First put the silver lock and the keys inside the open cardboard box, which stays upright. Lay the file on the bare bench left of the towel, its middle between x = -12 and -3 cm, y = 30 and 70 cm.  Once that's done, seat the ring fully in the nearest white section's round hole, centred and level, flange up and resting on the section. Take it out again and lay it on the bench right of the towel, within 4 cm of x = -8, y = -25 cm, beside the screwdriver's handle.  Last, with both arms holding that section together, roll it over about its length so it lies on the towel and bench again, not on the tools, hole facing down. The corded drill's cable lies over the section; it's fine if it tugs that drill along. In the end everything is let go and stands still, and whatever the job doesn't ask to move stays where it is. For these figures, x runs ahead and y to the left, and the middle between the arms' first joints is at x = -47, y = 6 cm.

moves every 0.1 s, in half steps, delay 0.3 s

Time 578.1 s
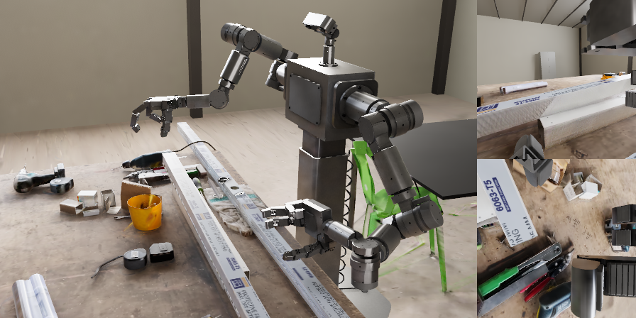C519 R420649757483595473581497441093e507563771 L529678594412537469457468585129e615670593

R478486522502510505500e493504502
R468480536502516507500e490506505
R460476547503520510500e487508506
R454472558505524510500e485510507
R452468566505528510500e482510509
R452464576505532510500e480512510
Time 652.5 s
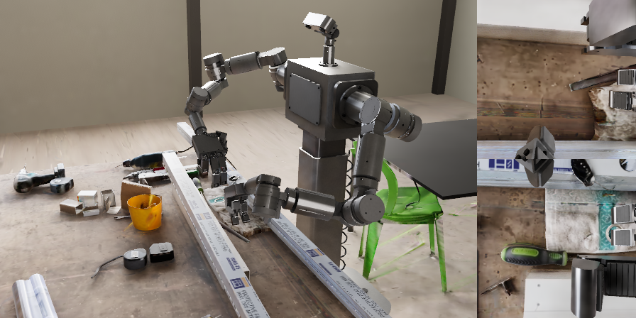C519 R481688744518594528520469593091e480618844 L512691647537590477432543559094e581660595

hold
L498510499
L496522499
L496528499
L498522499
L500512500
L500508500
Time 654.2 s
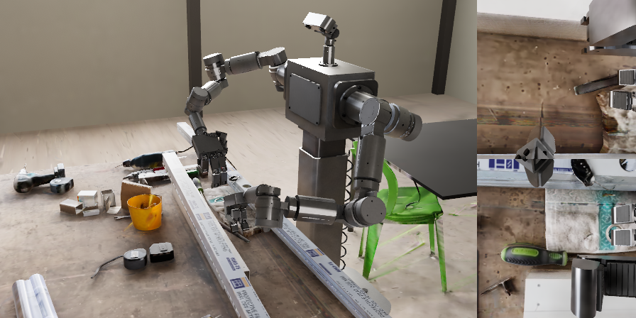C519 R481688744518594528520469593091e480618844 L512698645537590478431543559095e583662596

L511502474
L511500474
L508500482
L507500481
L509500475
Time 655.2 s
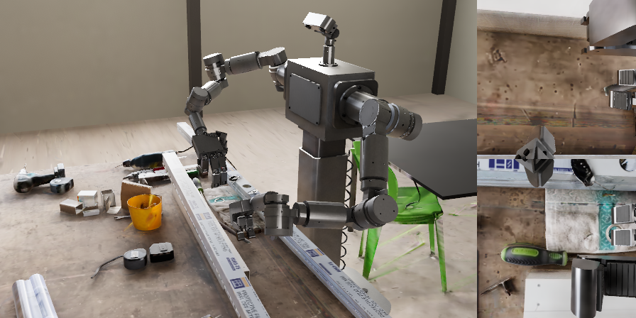C519 R481688744518594528520469593091e480618844 L517698632537590477432543559094e588660589

L507500481
L506500483
L505500485
L505500487
L505500487
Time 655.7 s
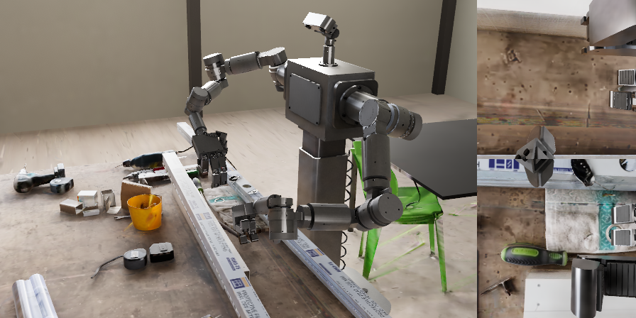C519 R481688744518594528520469593091e480618844 L519698627537590477432543559094e590659587

L506500489
L505500491
L503500491
L503500491
L503500492
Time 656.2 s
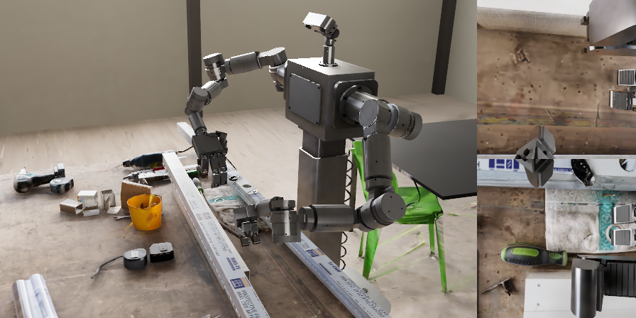C519 R481688744518594528520469593091e480618844 L520698623537590477432543559094e591659586

L502500494
L502500494
L502502494
L502502494
L502500494
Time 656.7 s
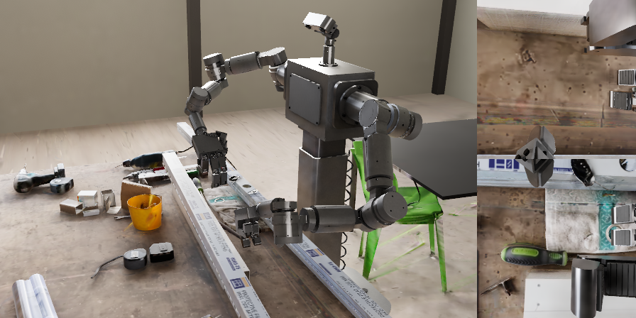C519 R481688744518594528520469593091e480618844 L521698621537590477432543559094e591658585

L502500494
L501500496
L501500496
L501500496
L502500494
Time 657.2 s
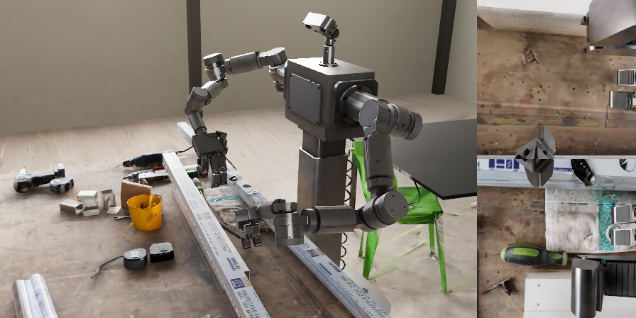C519 R481688744518594528520469593091e480618844 L521699620537590477432543559094e592658584

L502500494
L501500496
L501500496
L501500496
hold
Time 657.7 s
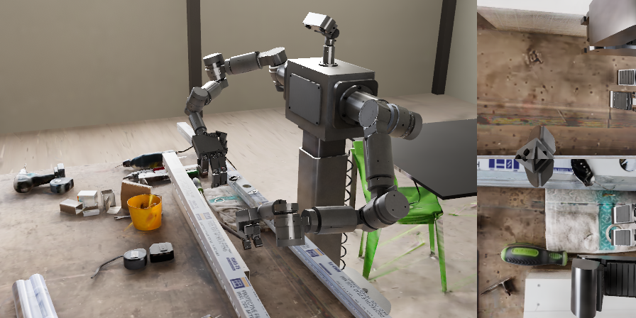C519 R481688744518594528520469593091e480618844 L521699619537590477432543559094e592658584

hold
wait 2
L497494509
L493488519
L492486523
L492486523
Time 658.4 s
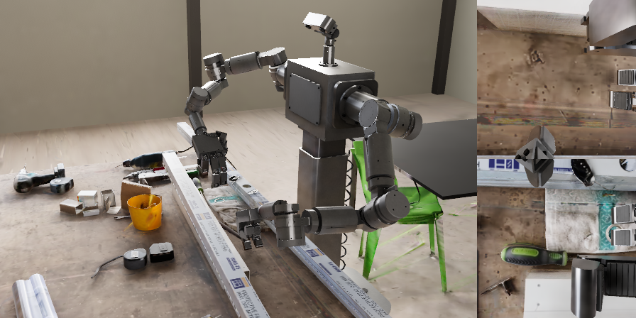C519 R481688744518594528520469593091e480618844 L522699618537590477432543559094e592658584

L492486523
L493490514
L492496516
L492500523
L491500526
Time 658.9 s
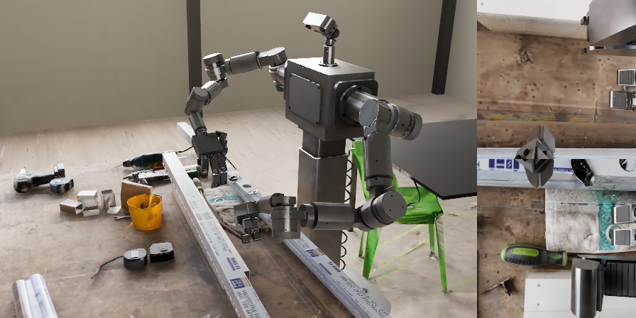C519 R481688744518594528520469593091e480618844 L520695623537590477432543559094e590658585

L488500528
L488500528
L491500526
L493500519
L493500521
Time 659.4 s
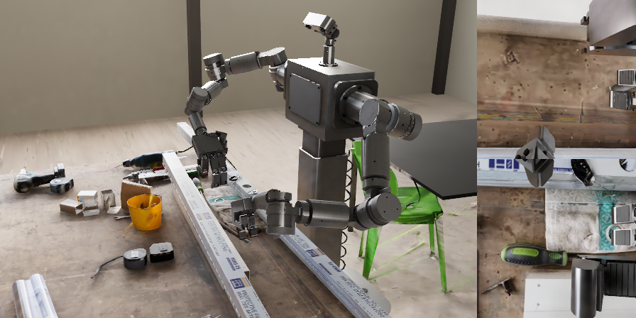C519 R481688744518594528520469593091e480618844 L518695630537590477432543559094e588659587

L490500524
L489500526
L491500525
L493500521
L493500519
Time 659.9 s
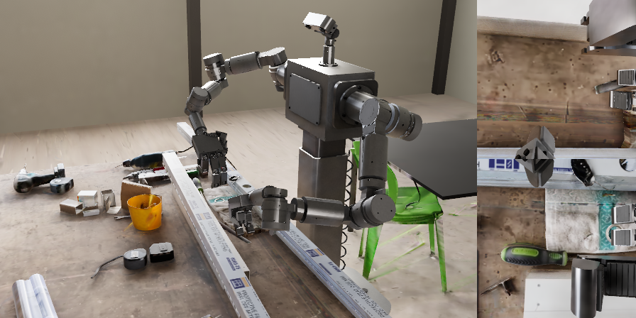C519 R481688744518594528520469593091e480618844 L515695636537590477432543559094e586660590

L492500516
L492500516
L496500511
L497504508
L497506509
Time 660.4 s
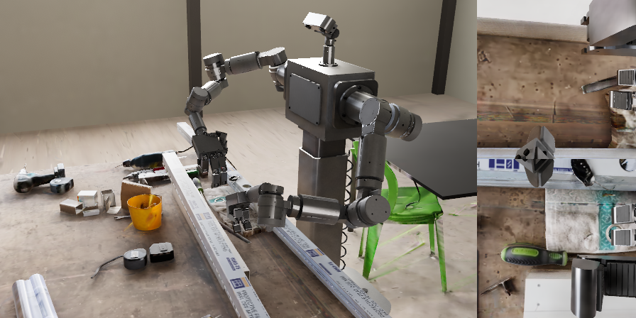C519 R481688744518594528520469593091e480618844 L514695641537590477432543559094e584661593

L497506509
L497506509
L497506508
L497504508
L498504506
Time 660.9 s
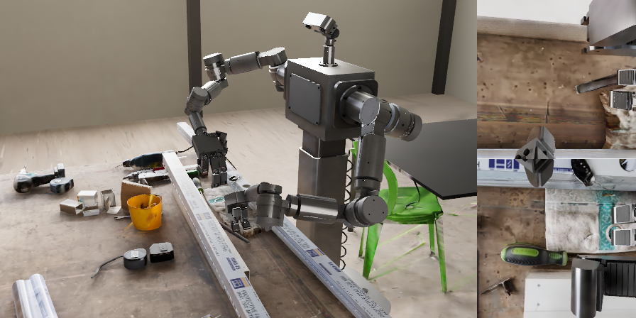C519 R481688744518594528520469593091e480618844 L513696643537590477432543559094e583661595

L498504506
L496504505
L498504506
L499502504
hold
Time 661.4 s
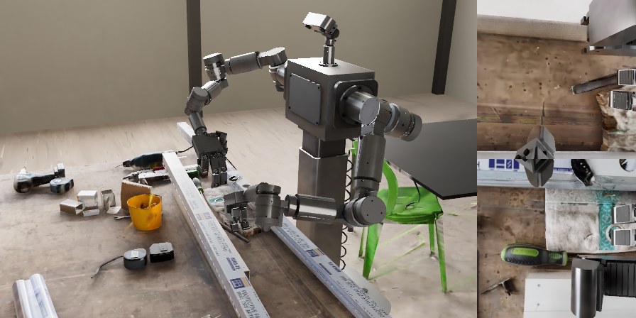C519 R481688744518594528520469593091e480618844 L512697645537590477432543559094e582662596

L499502502
L500506500
L500506500
L500504500
L500504500
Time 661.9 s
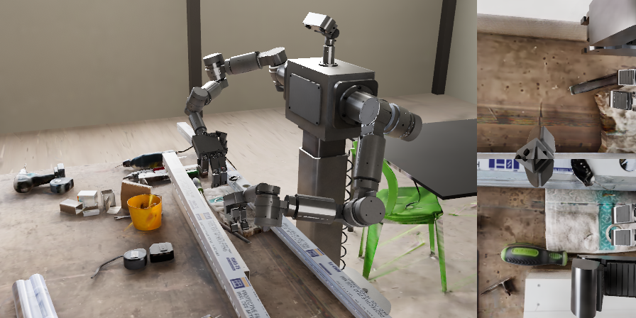C519 R481688744518594528520469593091e480618844 L512697646537590477432543559094e582662596

L500506500
L500506500
L500506500
L500506500
L500504500
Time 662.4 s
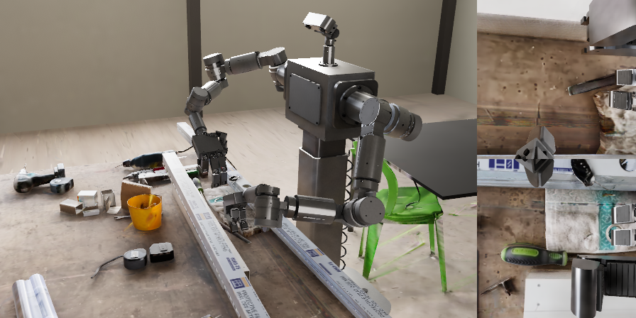C519 R481688744518594528520469593091e480618844 L511698646537590478431542559093e582662597

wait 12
L505502487
L508502477
L509504474
L510504472
L510502472
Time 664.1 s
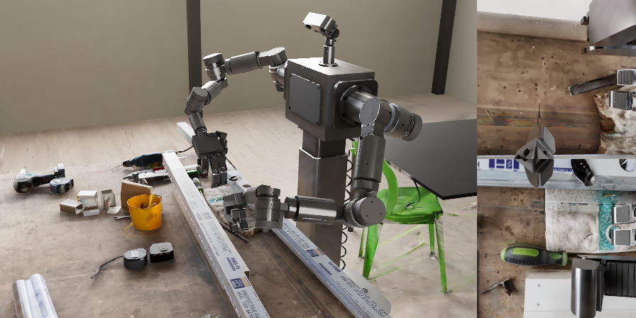C519 R481688744518594528520469593091e480618844 L512698645537591479431542559095e583662596

L510502472
L512504472
L512504472
L507504481
L506502483
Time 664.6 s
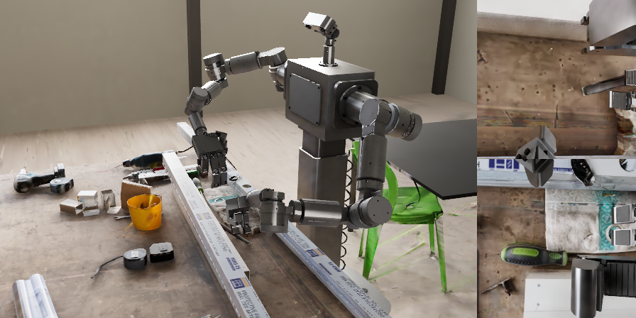C519 R481688744518594528520469593091e480618844 L514698638536591478431542559096e585662593

L507502479
L509504480
L508502482
L507504481
L506504483
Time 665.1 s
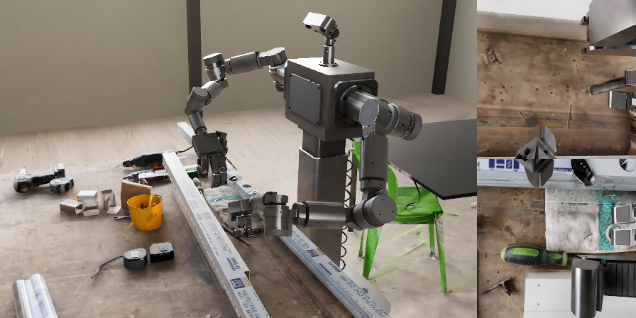C519 R481688744518594528520469593091e480618844 L516698633536591478431542559096e587661590

L507502487
L507502487
L505504487
L505504487
L504502489
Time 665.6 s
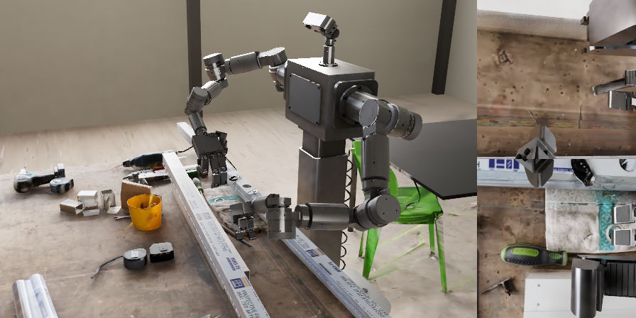C519 R481688744518594528520469593091e480618844 L517698629536591478431542559096e589660588

L503502491
L505504491
L503502492
L502502494
L504504495
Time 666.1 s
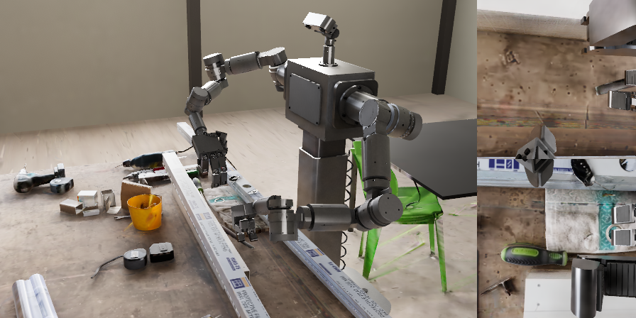C519 R481688744518594528520469593091e480618844 L518698627536591478431542559096e589660587

L503504492
L503502492
L504502495
L502504494
L502504494
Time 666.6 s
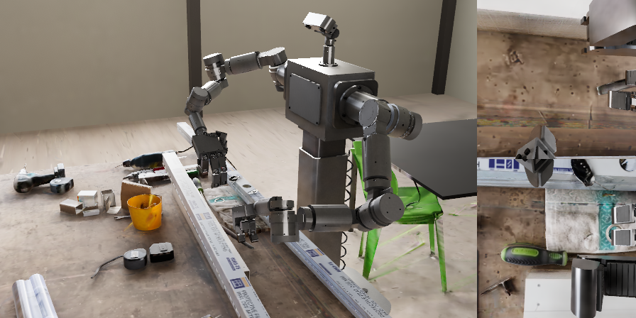C519 R481688744518594528520469593091e480618844 L518698626536591478431542559096e590659587

L502502494
L503502492
L505504493
L502504494
L502502494
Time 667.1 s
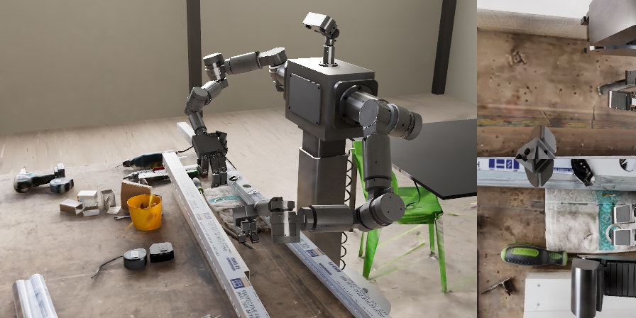C519 R481688744518594528520469593091e480618844 L519698624536591478431542559096e590659586

L504502495
L501504496
L501504498
hold
hold
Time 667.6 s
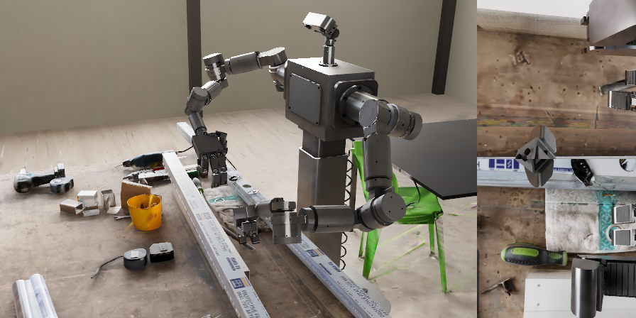C519 R481688744518594528520469593091e480618844 L519698623536591478431542559096e591659586

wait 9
L499492504
L496482511
L495480513
L497488509
L493494513
L488496521500498500500
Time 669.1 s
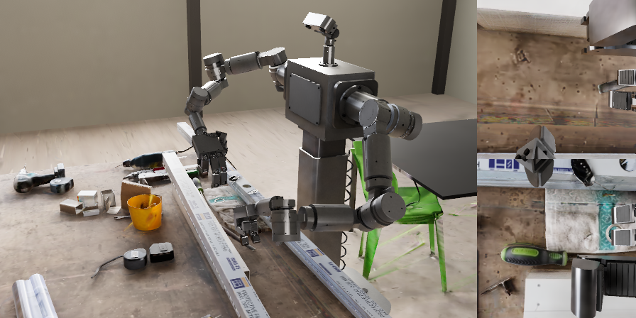C519 R481688744518594528520469593091e480618844 L520697624537590477432543559094e590659586

L485496524
L487496525
L487496525500498500500
L490498516
L490500518500498500500
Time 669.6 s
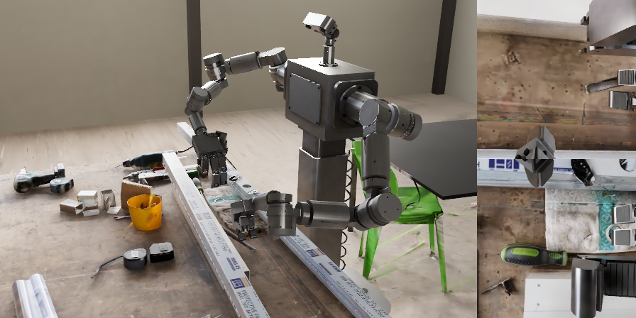C519 R481688744518594528520469593091e480618844 L518696629538590478431543558094e588659587

L488500523
L487500525500498500500
L485500524500496500500
L485500524
L488500523
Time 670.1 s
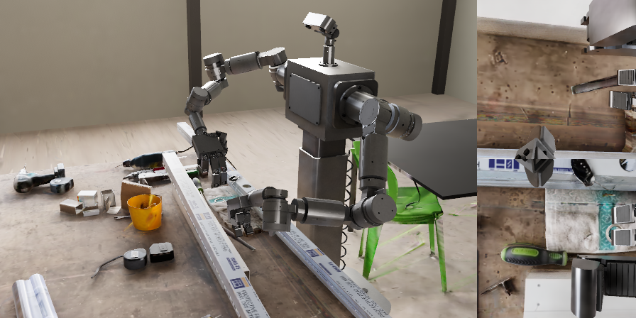C519 R481688744518594528520469593091e480618844 L515695634538590478430544557094e586660590

L492510518500498500500
L493520514
L493520513
L497514508
L499508502
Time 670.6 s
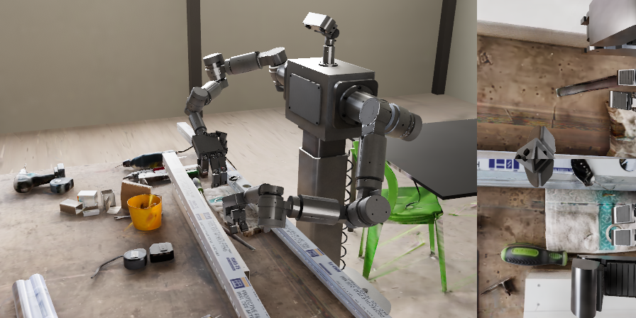C519 R481688744518594528520469593091e480618844 L511696640538590479429543555094e584661593

L500508500
L500510500
L501510498
L501510498
L503508491
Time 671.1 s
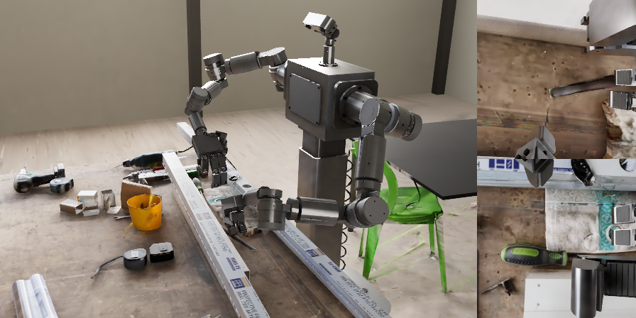C519 R481688744518594528520469593091e480618844 L510698642538590480429542556093e584662595

L507506481
L510506478
L510506476
L510508476
L510508476
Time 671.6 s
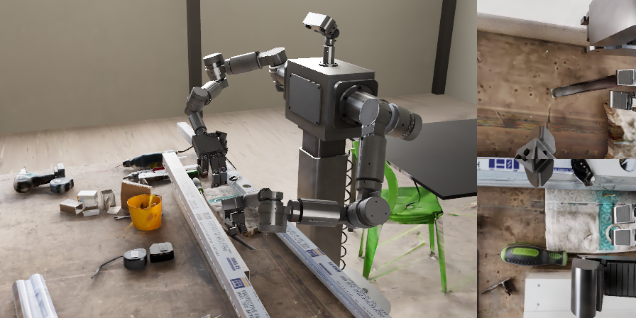C519 R481688744518594528520469593091e480618844 L511698640538591481428542556094e585662594

L510508478
L521514465494500498500
L514502471
L513506475
L511504474
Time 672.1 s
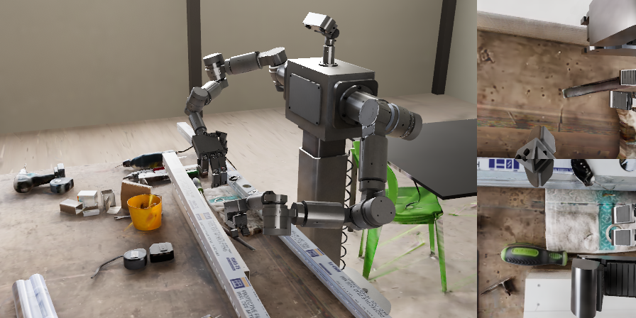C519 R481688744518594528520469593091e480618844 L513698636538591482428541556095e587662592

L510504476
L507504486
L509504486
L510504482
L510504484e504502501
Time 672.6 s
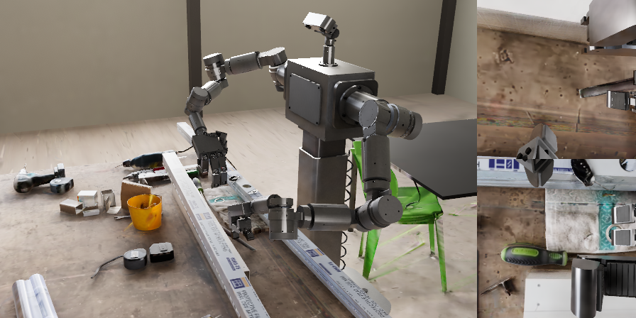C519 R481688744518594528520469593091e480618844 L516698629537591481428541555097e590661589

L507504486e501504503
L507504486
L507502486
L506502489
L506504489
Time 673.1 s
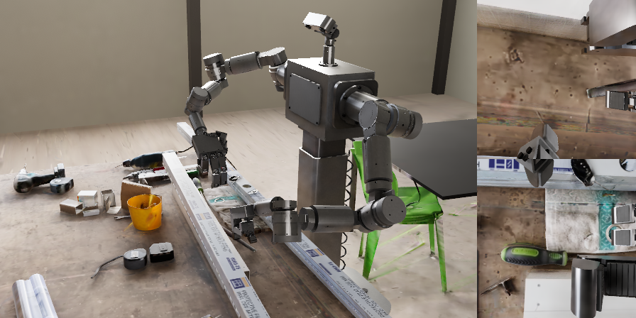C519 R481688744518594528520469593091e480618844 L518699626537591481428542555098e592661588

L506504489
L505502491
L505502491
L505502493
L505502493
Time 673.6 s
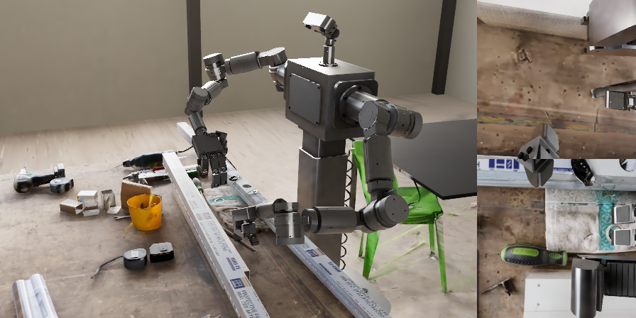C519 R481688744518594528520469593091e480618844 L519699623537591480428542555098e593661587

L504504495
L504504495
L504502495
L504502495
L504504495
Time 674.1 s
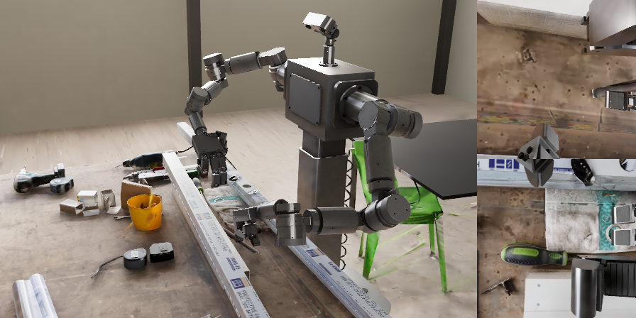C519 R481688744518594528520469593091e480618844 L520699621537591480428542555097e594660586

L502502494
L504502495
L504502495
L504502495
L502502494
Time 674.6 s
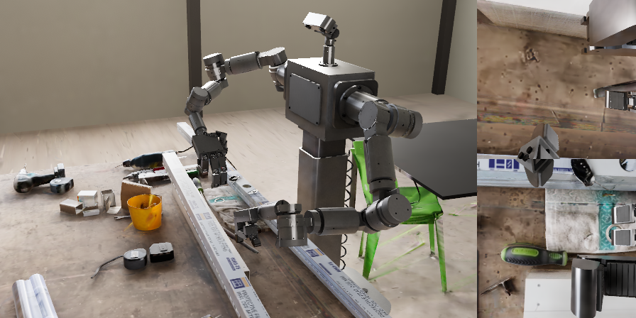C519 R481688744518594528520469593091e480618844 L520699620537591480428542555098e594660585

L502504494
L504504495
L503502497
hold
hold
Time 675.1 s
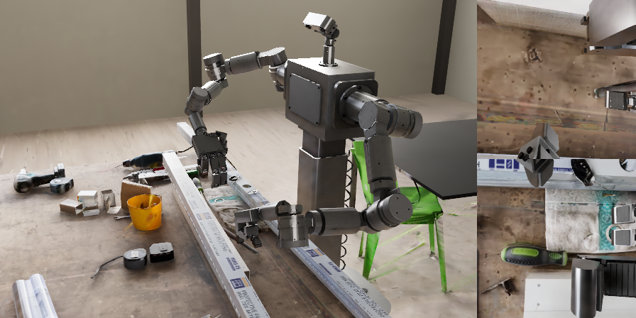C519 R481688744518594528520469593091e480618844 L521699619537591481428542555098e594660585

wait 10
L506502489
L511502481
L514502477
L514504479
L509504486
L507502487
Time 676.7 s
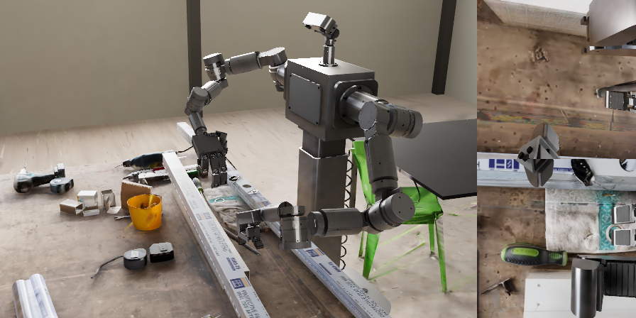C519 R481688744518594528520469593091e480618844 L522699617537591480428542555097e596659584

L509502486
L509502486
L509504486
L508502488
L508502488
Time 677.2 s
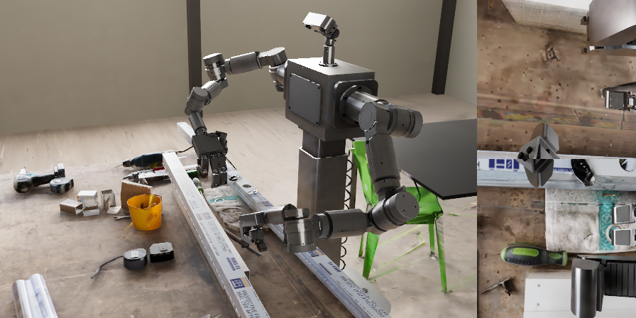C519 R481688744518594528520469593091e480618844 L525699613537591480428542555097e598658582

L508502490
L505502491
L505504491
L505502491
L505502491
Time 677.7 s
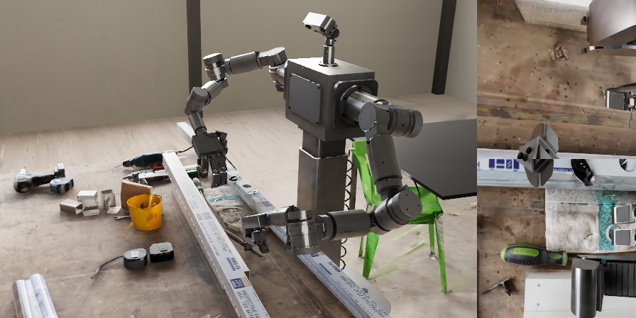C519 R481688744518594528520469593091e480618844 L526699610537591480428542555096e599658581

L505502493
L506502496
L504502495
L504502495
L504502495
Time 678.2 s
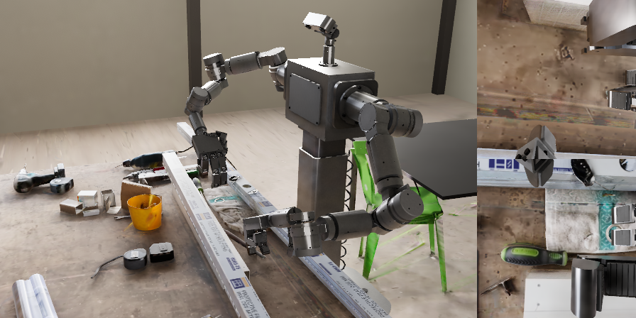C519 R481688744518594528520469593091e480618844 L527699608537591480428542555097e600657580

L504502495
L503502497
L503502497
L504502495
L504502495
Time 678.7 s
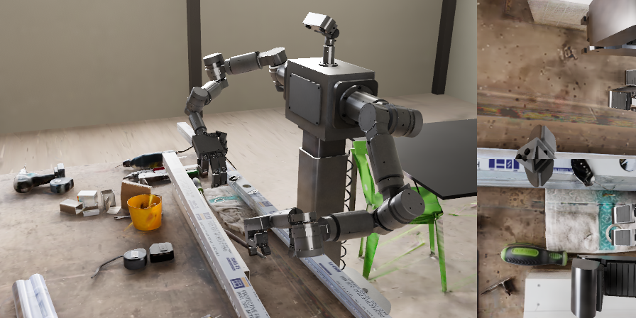C519 R481688744518594528520469593091e480618844 L528699607537591480428542555096e600657580

L504502495
L504502495
L504502495
L503502497
hold
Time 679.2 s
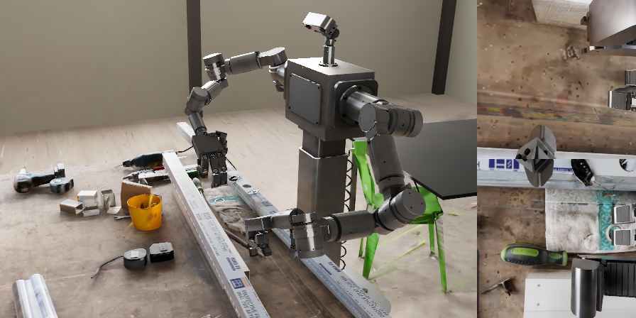C519 R481688744518594528520469593091e480618844 L528699606537591480428542555096e600657579

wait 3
L502490501498504499500
L501478503498506499500
L501474504501506498500
L499482504
L500492511500516500500
